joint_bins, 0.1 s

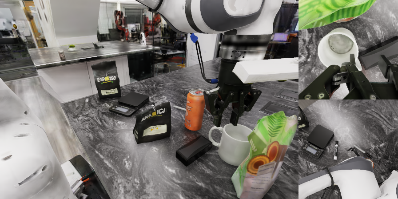R joints -6 -11 -28 -123 -8 112 -82, 397 -302 138, -3 -2 -100, -75 66 1, 40. Camera 18 -372 382, 65 60 -46, 67 -74 -3

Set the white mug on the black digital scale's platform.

128 129 127 128 128 129 126 121
